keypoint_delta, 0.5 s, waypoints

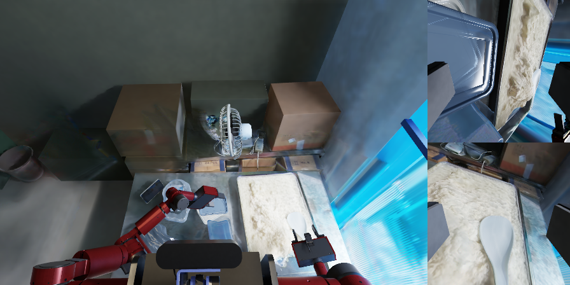R 406 1057 345, 0 39 92, 95 -30 13, 78. L 13 1122 527, 74 64 19, 62 -77 16, 78. Camera 1274, 0 77 63, 100 0 0

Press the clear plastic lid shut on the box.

L452434489502497501497504500
